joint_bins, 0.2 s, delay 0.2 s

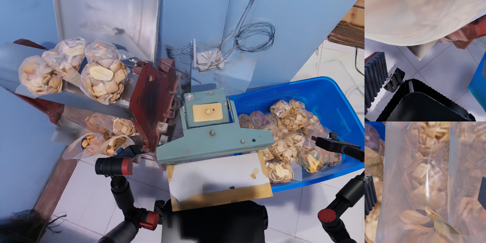R joints 130 -87 -36 -63 -2 75 -45, 546 -528 -195, 52 8 -85, -9 -98 -15, 70. L joints -109 -102 96 -130 13 132 -37, 389 389 -41, 28 -3 -96, 59 -78 20, 70. Camera 211 132 895, 35 4 -94, 4 -100 -3

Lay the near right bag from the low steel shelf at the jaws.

135 128 122 106 124 154 133 255 128 128 128 128 128 128 128 255
